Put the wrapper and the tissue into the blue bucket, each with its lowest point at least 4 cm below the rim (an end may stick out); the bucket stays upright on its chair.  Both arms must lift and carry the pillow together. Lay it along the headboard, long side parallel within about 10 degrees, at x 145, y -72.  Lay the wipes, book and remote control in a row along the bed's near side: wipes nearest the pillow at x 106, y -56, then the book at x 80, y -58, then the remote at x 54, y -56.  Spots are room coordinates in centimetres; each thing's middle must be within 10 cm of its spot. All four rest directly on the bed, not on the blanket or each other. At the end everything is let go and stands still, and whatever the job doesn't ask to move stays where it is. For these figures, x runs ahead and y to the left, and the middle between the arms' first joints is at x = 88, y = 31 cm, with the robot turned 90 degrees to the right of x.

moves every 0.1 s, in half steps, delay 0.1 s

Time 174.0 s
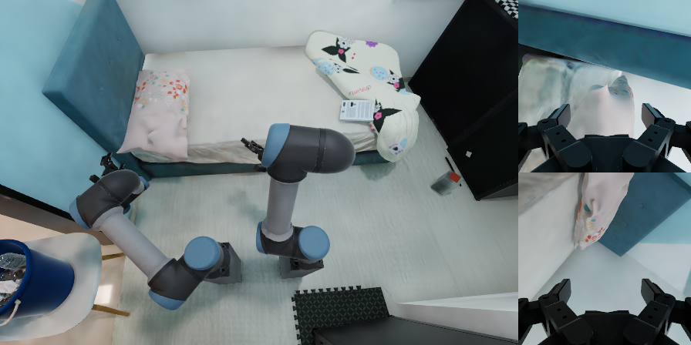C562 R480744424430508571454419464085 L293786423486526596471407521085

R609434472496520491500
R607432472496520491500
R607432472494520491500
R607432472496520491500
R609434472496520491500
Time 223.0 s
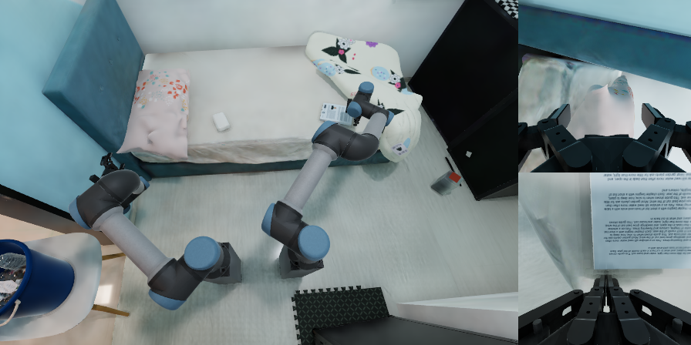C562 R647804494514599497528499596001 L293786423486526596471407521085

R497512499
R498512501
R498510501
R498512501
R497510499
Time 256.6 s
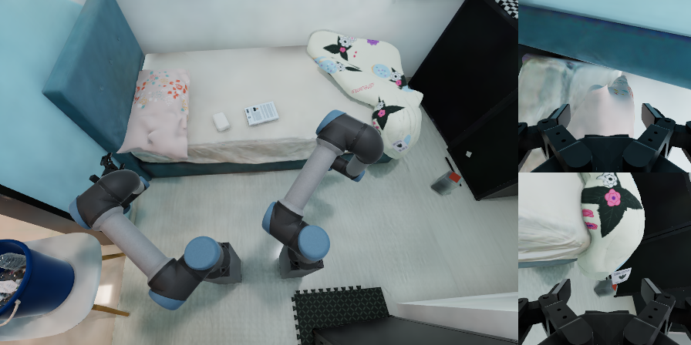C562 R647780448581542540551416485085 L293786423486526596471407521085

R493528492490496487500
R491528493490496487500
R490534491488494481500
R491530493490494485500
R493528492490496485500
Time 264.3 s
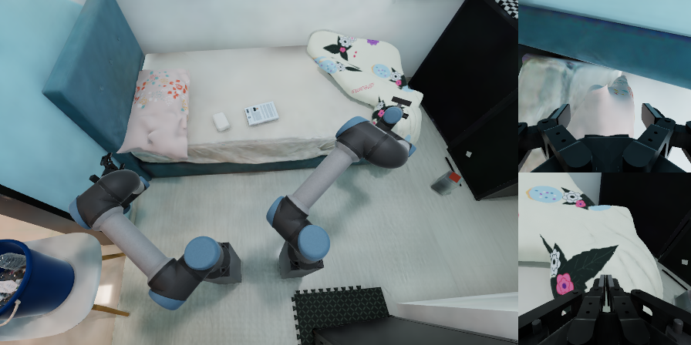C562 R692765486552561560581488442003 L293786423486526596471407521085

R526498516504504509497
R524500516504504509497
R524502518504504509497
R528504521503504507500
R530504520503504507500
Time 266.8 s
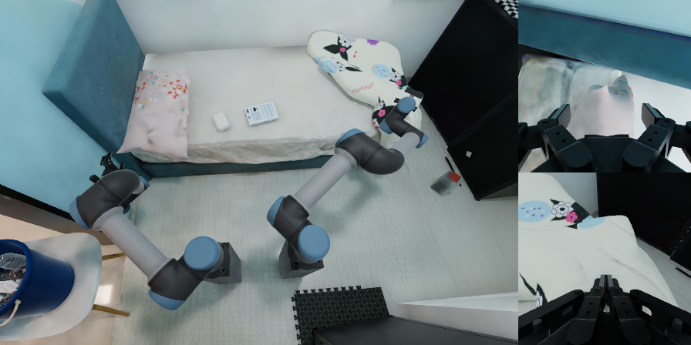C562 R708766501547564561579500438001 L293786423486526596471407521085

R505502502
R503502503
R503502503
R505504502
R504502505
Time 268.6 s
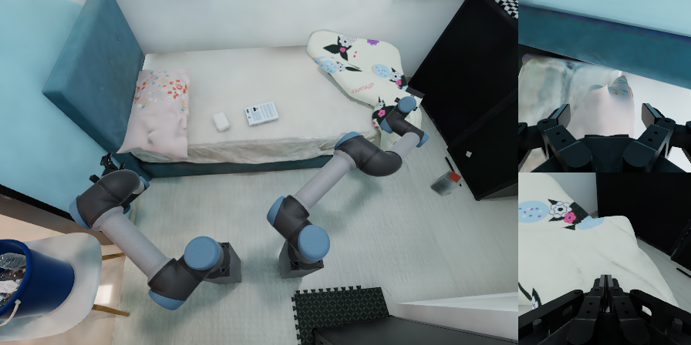C562 R710768503547564560579500438001 L293786423486526596471407521085

R501504502
R501504502
R501506502
R501506502
R501504502
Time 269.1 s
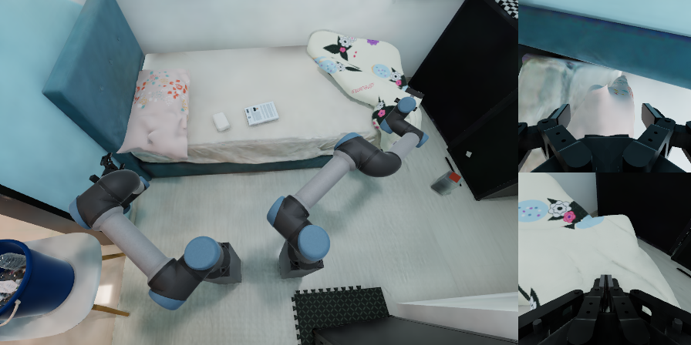C562 R710769504547564560579500438001 L293786423486526596471407521085

R501504502
R501504502
R501506502
R499506503
R499506503
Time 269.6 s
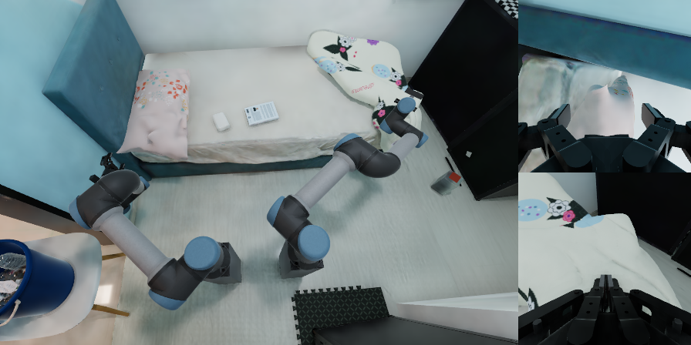C562 R710770504547564560579500438001 L293786423486526596471407521085

R499504503
R501504502
R501504502
R501504502
R501504502
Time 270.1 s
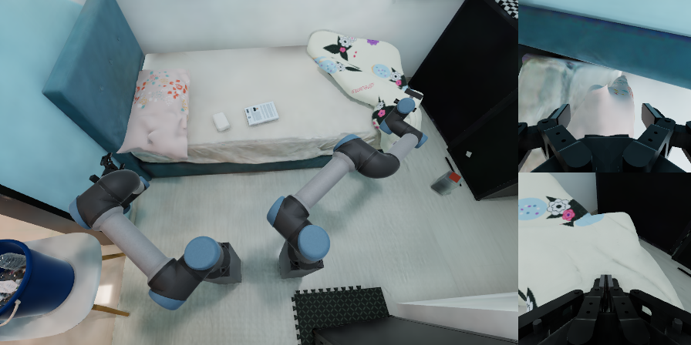C562 R710771504548564560579500438001 L293786423486526596471407521085

R501506502
R499508503
R500500500
hold
hold
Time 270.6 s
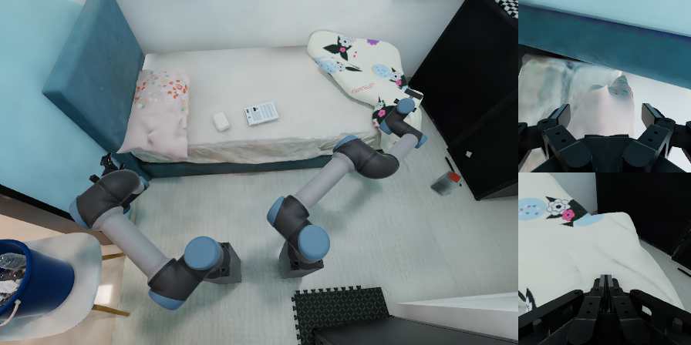C562 R711771505548564560579500438001 L293786423486526596471407521085

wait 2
R500502500
hold
R500504500
R499506498
R499506496
R497506497
R496504495
R498504494
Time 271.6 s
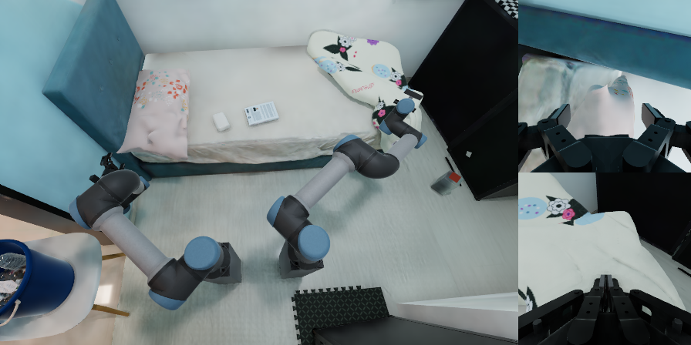C562 R710772504548564561579500438001 L293786423486526596471407521085

R498502494
R498502494
R498502494
R498502494
R499502496
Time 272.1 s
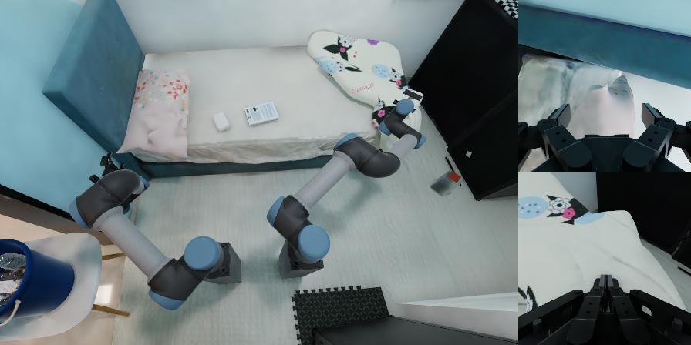C562 R709772504548564561579500438001 L293786423486526596471407521085

R498502494
R498502494
R497502493
R500500496
R500500496
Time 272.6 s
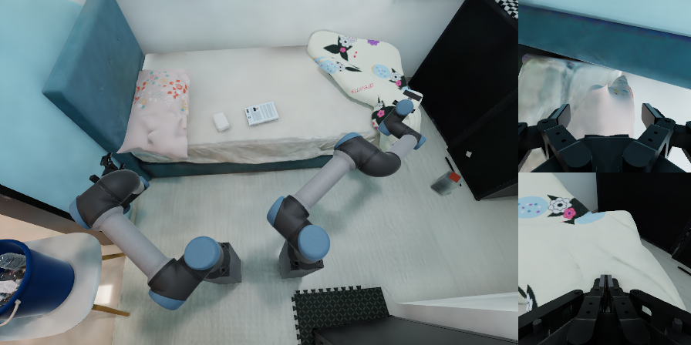C562 R709772503548564561579500438001 L293786423486526596471407521085

hold
hold
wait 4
R500502496
R497504493
R494504490
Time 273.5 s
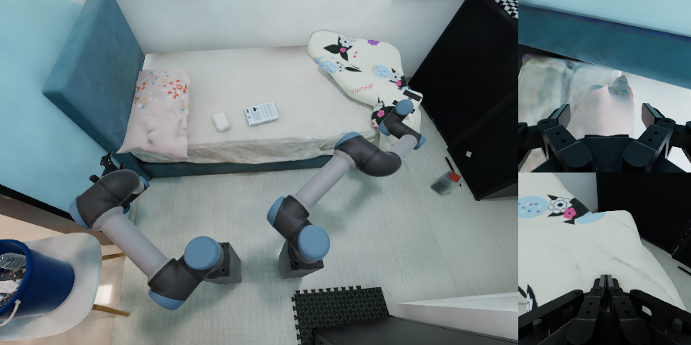C562 R708772502548564561579500438001 L293786423486526596471407521085

R493504488
R494504490
R494504490
R496504489
R496504489
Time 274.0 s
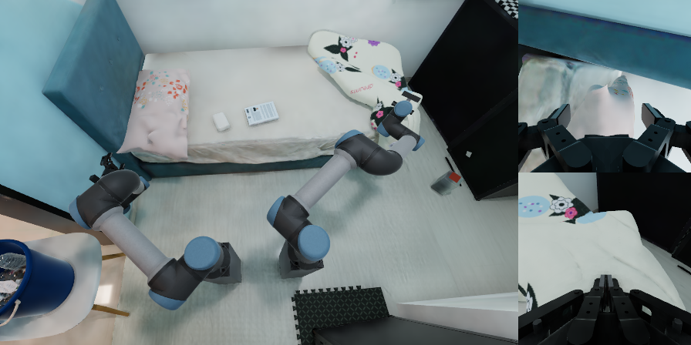C562 R706772501548564561579500438001 L293786423486526596471407521085

R496504491
R497504493
R497504493
R497504493
R497504493
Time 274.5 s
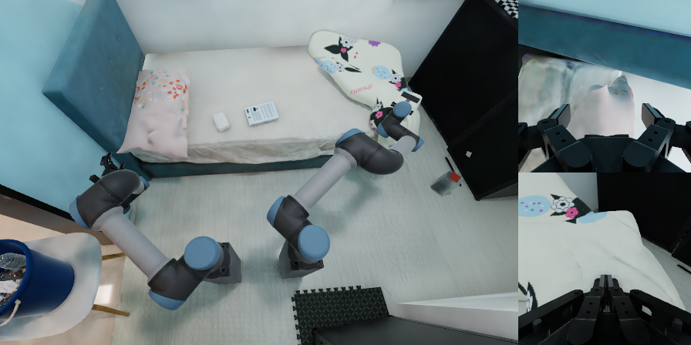C562 R705772500548564561579500438001 L293786423486526596471407521085

R497504493
R500502494
R499502492
R499504492
R497504493
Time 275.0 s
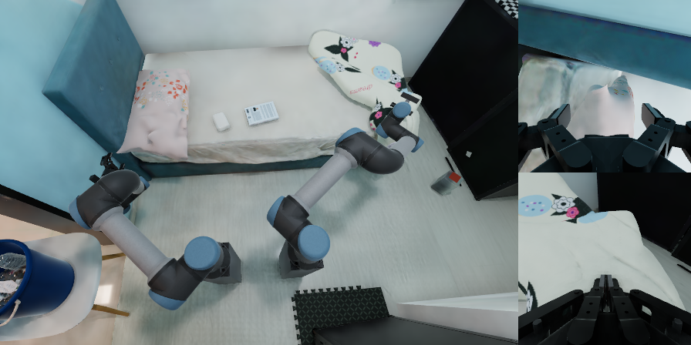C562 R704772499548564561579500438001 L293786423486526596471407521085

R500502494
R500502494
R499504492
R499502492
R499502492
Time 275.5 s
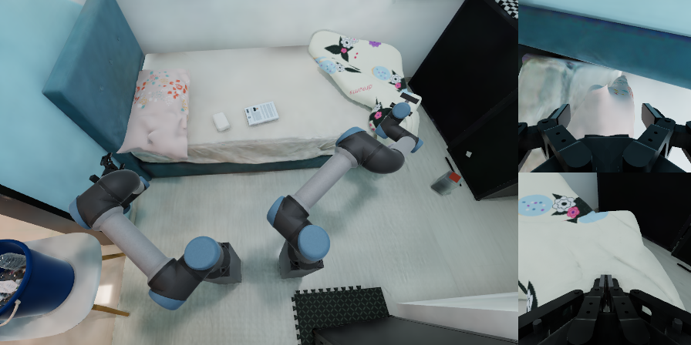C562 R704772498548564561579500438001 L293786423486526596471407521085

R500504494
R500502496
R503502497
R503502497
R503502497
R503502497
R503502497
R503502497
R503502497
R500480494
R498458490
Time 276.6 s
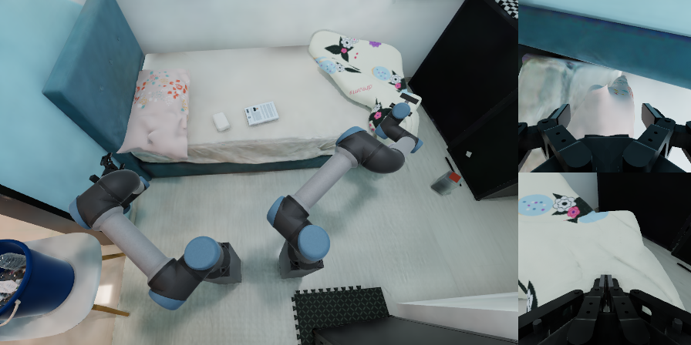C562 R703772498547564561579500438001 L293786423486526596471407521085

R481440462494496502514
R467434438489492504509
R451428414486488508519
R449420410486488508509
R447420405486488508521
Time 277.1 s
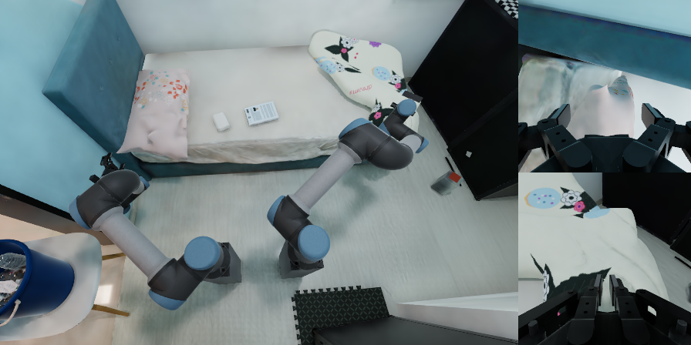C562 R696761486541570558582499443015 L293786423486526596471407521085

R447420405485488506512
R447422405485488506522
R447422405486488508513
R447420405486488508521
R445420406486488508511
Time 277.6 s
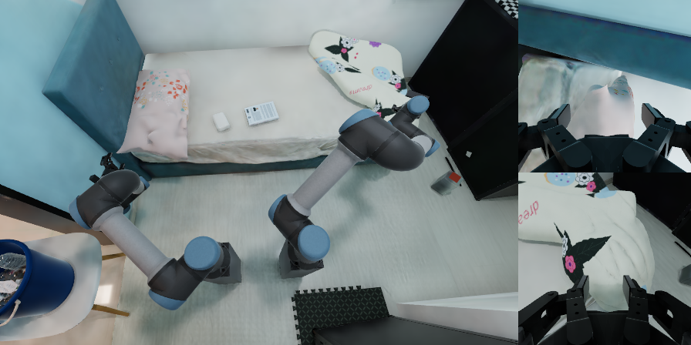C562 R683746465531580552587498451042 L293786423486526596471407521085

R445422406485488506521
R444424404485488506512
R444424404485488506522
R443424406485488506512
R443424406485488506521
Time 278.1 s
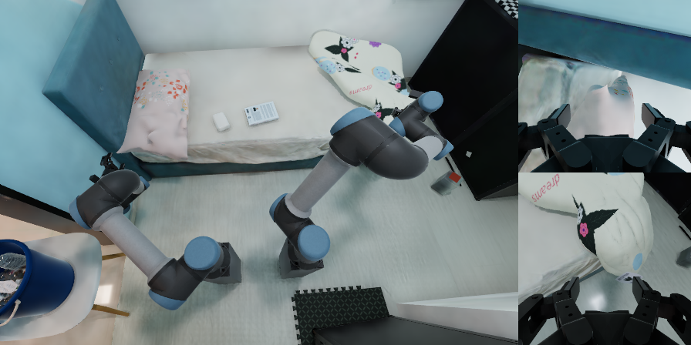C562 R669730443521587544592498460070 L293786423486526596471407521085

R443424406487488505510
R443424404487488505509
R443426406486488503500
R443426406486488503500
R443426406486490503500
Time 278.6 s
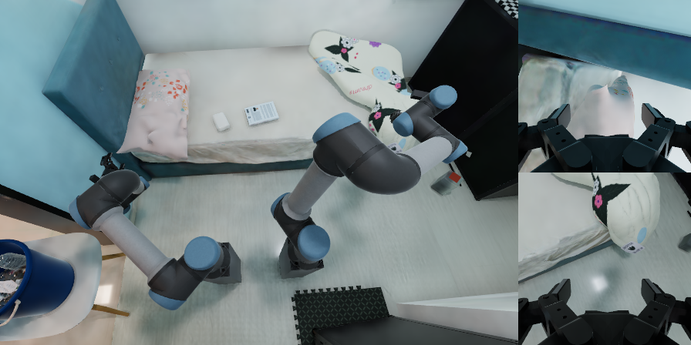C562 R655714423512593535595499469085 L293786423486526596471407521085

R441426405488490503500
R439428406487488501500
R439428406487488501500
R441428407487488501500
R441428405487490501500
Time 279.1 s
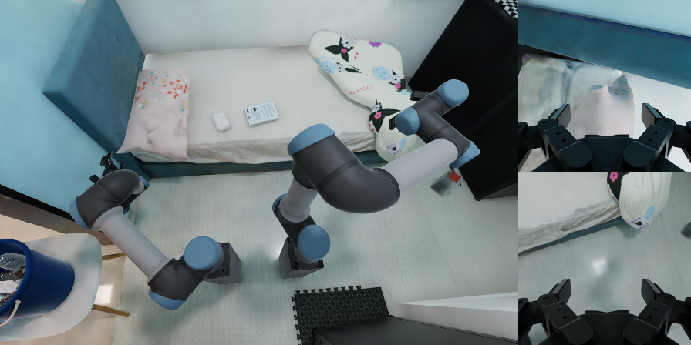C562 R641699402507596526598499478085 L293786423486526596471407521085

R439428406487488501500
R439428406486488501500
R440428408487488501500
R441428407487488501500
R441426407487488501500
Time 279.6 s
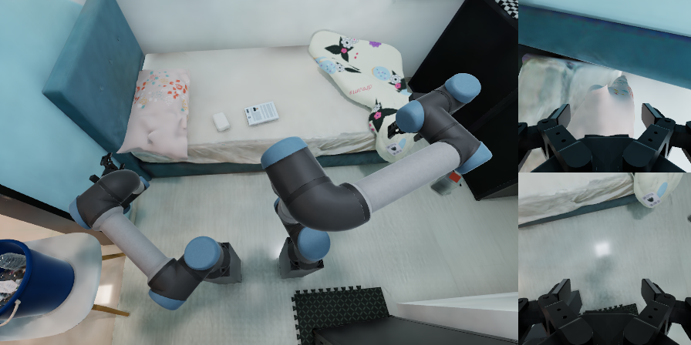C562 R625682379503599515599499489085 L293786423486526596471407521085

R441426407487488501500
R440426408487490501500
R464450441493494499500
R485474474
R504494499
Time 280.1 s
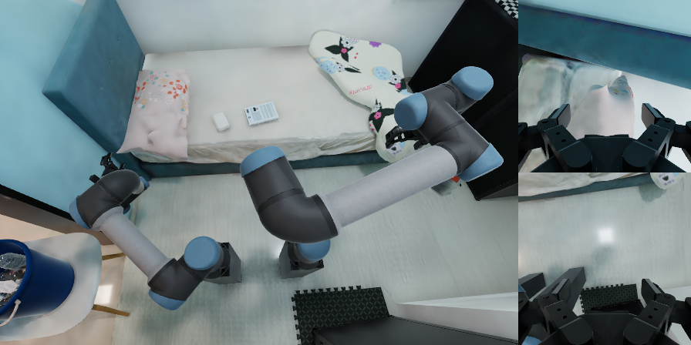C562 R615671363500600507600500495085 L293786423486526596471407521085

R502496499
R502496499
R502496499
R502496499
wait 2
R507500495
R526500485500504500500
R554500468500508500500
R584502445498512501500
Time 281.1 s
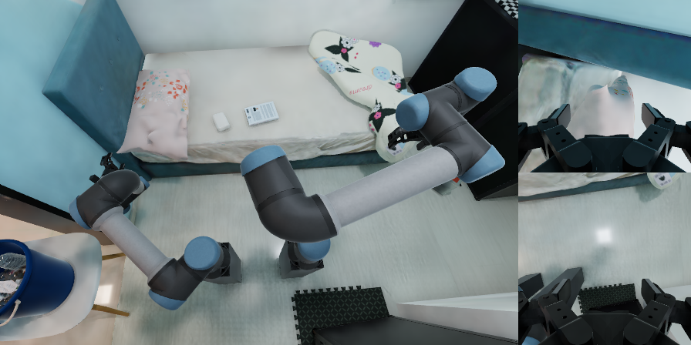C562 R618670361501600507600499494085 L293786423486526596471407521085

R606506421498516501500
R626508396498520501500
R639510367497524499500
R643512335497526499500
R641516304497528499500
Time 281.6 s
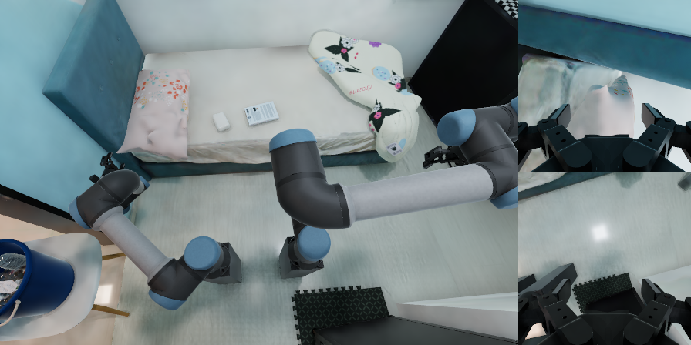C562 R644671339503600506598499479085 L293786423486526596471407521085

R631520271498530501500
R613524244496532501500
R588526218496532501500
R558530197496532501500
R528520299499520503500
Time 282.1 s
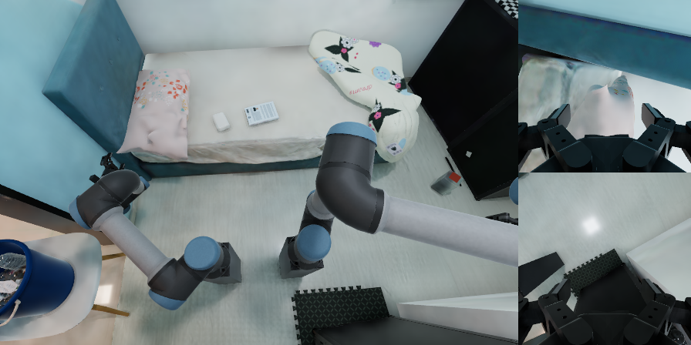C562 R669676284504600502590498457085 L293786423486526596471407521085

R505524296499522503500
R482526270499524503500
R481526295499522503500
R459526301501520502500
R435530283501522502500
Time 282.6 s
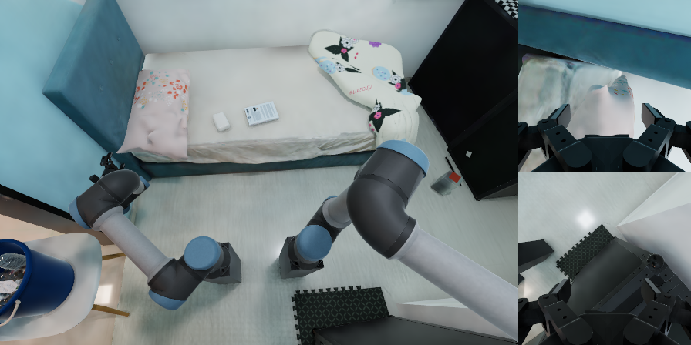C562 R668681235502600501581499441085 L293786423486526596471407521085

R439526309500520500500
R424526326499518503500
R403530321499520503500
R361538269501526502500
R360536304501524502500
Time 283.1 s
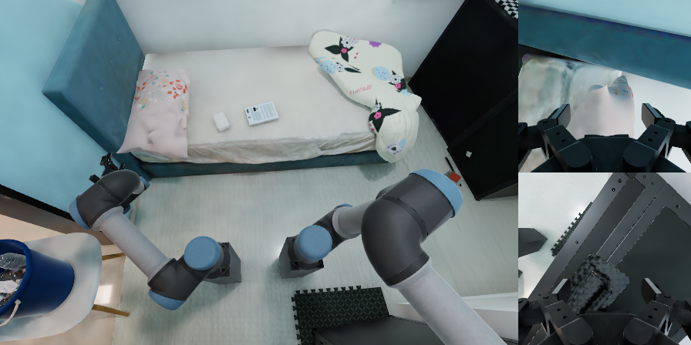C562 R650687190501600500570499429085 L293786423486526596471407521085

R367532338501520502500
R386528375501516502500
R411522411501510502500
R445516449500506500500
R476510477
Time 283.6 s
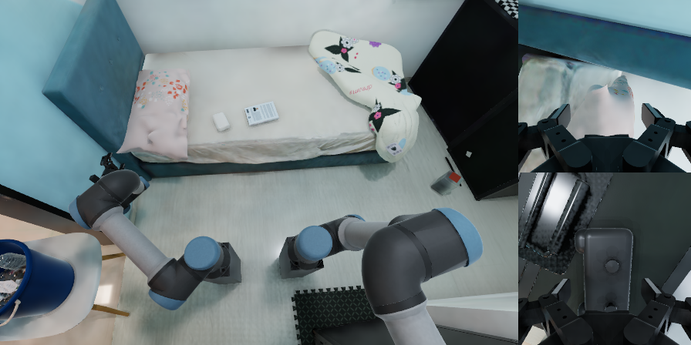C562 R624693159500600500560500420085 L293786423486526596471407521085

R495506493
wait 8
R501510497
R500518496
R501528497
R500532500
